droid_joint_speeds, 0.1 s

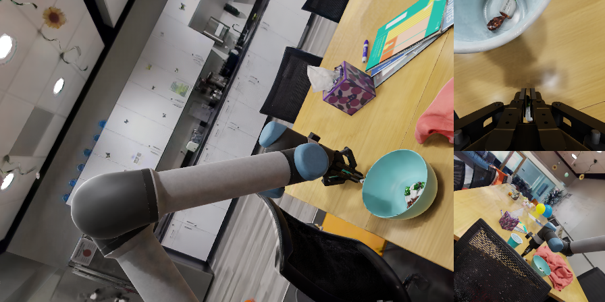R joints -195 -57 113 -146 -90 -51, 570 -18 41, 0 0 -100, 58 -81 0, 5. Camera 74 -546 568, 57 79 -21, 23 -40 -89

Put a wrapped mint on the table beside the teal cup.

[0.00, 0.06, 0.01, -0.06, 0.00, 0.00, 1.00]
